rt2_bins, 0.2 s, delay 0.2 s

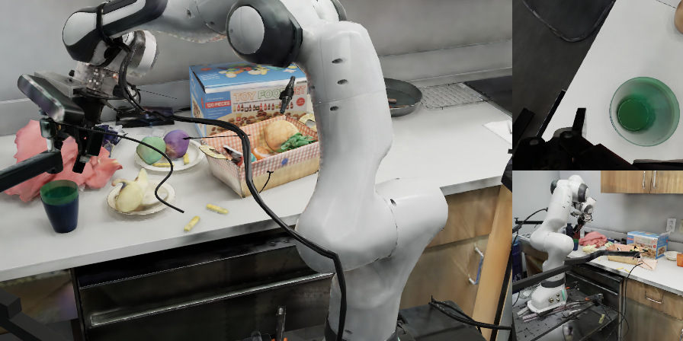R 505 457 354, -26 44 -86, 86 51 0, 88. Camera -766 389 1016, 84 -23 -49, -26 -97 0

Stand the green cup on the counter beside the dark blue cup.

0 128 129 127 128 128 128 1
